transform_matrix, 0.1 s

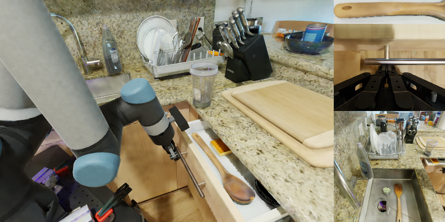R 385 -174 67, 26 -19 -95, -59 -81 0, 1. Camera 64 -405 509, 66 52 -54, 59 -81 -6
matrix: 0.767 -0.585 0.263 0.385 -0.555 -0.811 -0.186 -0.174 0.322 -0.003 -0.947 0.067; gripper: 0.001

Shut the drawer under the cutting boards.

matrix: 0.745 -0.585 0.321 0.408 -0.539 -0.811 -0.229 -0.189 0.394 -0.003 -0.919 0.065; gripper: 0.000
